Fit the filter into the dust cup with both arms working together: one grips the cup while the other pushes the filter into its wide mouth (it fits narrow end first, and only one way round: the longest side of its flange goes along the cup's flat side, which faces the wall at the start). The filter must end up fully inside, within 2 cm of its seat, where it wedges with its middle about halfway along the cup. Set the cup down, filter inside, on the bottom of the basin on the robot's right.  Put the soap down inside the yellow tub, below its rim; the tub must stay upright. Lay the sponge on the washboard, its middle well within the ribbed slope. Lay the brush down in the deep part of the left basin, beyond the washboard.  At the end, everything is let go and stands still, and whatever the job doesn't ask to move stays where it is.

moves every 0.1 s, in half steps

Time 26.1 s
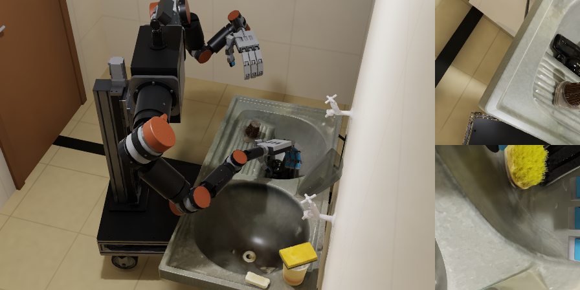C542 R570916675510591460401507489071e483879599 L535878811501600499570499428099e487885853 E500543

R467404467522566487500e433548540
R463410461522566489500e452530548
R464410447520568487500
R462418439520568487500
R460426431518564487508
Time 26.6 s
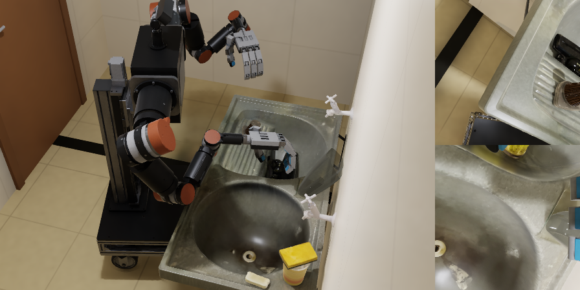C542 R560892660501597475418514555073e469888614 L535878811501600499570499428099e487885853 E500543

R459430419518564489508e499496542
R463442407516558489509e515492520
R467446401514552490507
R472458395514548492509
R476464391512544492507
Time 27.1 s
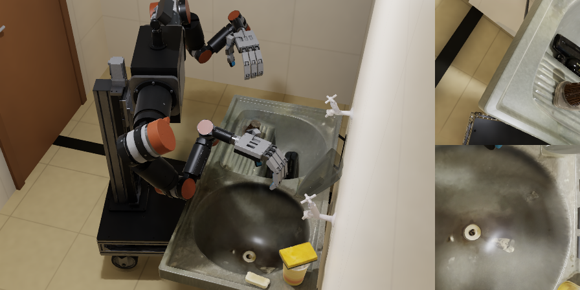C542 R551878632500599489458510590087e470887619 L535878811501600499570499428099e487885853 E500543

R482472385510538494509e527492461
R486476380508536494508e530490447
R496476380506532494509
R500482378506528494506
R506484378504524494506
